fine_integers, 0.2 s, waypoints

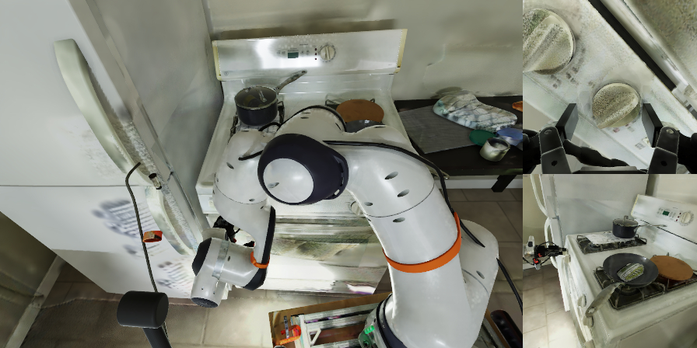R 433 396 -51, 97 -20 -17, 3 72 -69, 67. Camera -149 286 700, 69 -1 -72, -11 -99 -9
43341,39641,-5095,-5086,17218,-7133,6719

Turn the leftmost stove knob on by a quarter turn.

43574,39664,-5713,-5286,17474,-7056,6754
